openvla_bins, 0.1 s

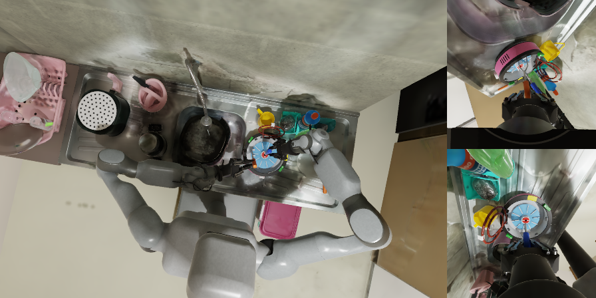R 211 14 1315, -43 12 89, 6 99 -10, 20. L 137 63 1324, 91 -23 35, -6 -90 -44, 19. Camera 1490, 0 -9 -100

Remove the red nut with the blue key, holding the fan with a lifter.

128 128 130 128 128 129 0 129 131 129 132 128 120 0
